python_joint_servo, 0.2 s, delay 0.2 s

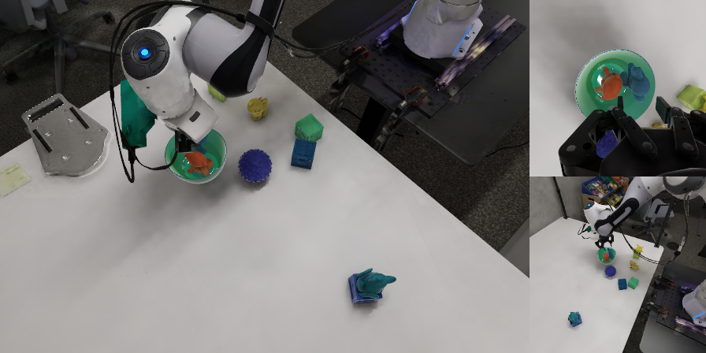R joints -40 53 31 -90 -48 122 -128, 625 -214 141, -15 -21 -97, -60 -76 26, 52. Camera 805 234 826, -30 -33 -90, -73 69 -1
arm.servo_j([-0.704, 0.933, 0.544, -1.574, -0.832, 2.134, -2.239])
arm.gripper.move(0.052)

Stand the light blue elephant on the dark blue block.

arm.servo_j([-0.703, 0.955, 0.523, -1.561, -0.864, 2.142, -2.285])
arm.gripper.move(0.053)
